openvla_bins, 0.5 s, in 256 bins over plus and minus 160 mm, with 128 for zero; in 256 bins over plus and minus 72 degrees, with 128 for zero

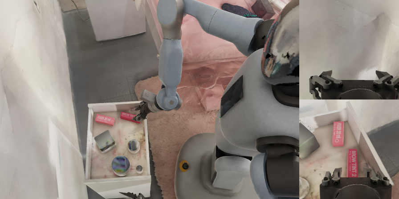R -77 78 1270, -52 28 81, 25 -85 46, 53. L -117 336 756, -88 -20 43, 40 -81 43, 103. Camera 1224, 0 -47 -88

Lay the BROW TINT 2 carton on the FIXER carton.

123 132 140 128 128 128 133 128 128 128 128 128 128 255
